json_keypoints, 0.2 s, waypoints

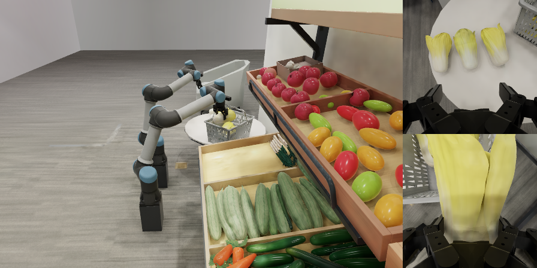R 527 178 296, 8 8 -99, 66 -75 -1, 70. L 400 775 348, 43 8 -90, -6 -99 -12, 85. Camera 304 -1731 1091, 3 90 -44, 100 -4 0
{"right": {"points": [518.4, 168.4, 415.6, 497.8, 211.5, 296.7, 557.1, 144.3, 295.9]}, "left": {"points": [348.8, 765.9, 456.3, 396.4, 723.3, 342.0, 403.2, 827.1, 354.2]}}

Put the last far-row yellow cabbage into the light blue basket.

{"right": {"points": [491.9, 233.7, 389.4, 480.2, 258.6, 270.0, 515.9, 223.6, 269.7]}, "left": {"points": [348.8, 765.9, 456.2, 396.4, 723.2, 342.0, 403.2, 827.2, 354.1]}}
